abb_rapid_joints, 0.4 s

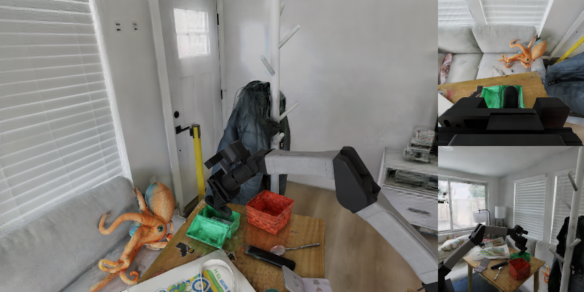R joints -7 140 129 -30 -5 -5, 625 -69 108, 76 -1 -66, -1 -100 0, 33. Camera 215 578 623, 49 -79 -36, -86 -50 -6
MoveAbsJ [-7.4,140.2,129.4,-30.4,-5.3,-4.6], vmax, fine, tool0;
g_MoveTo 33.4;

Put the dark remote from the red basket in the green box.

MoveAbsJ [-7.6,145.1,129.6,-28.5,-3.4,-4.6], vmax, fine, tool0;
g_MoveTo 22.5;
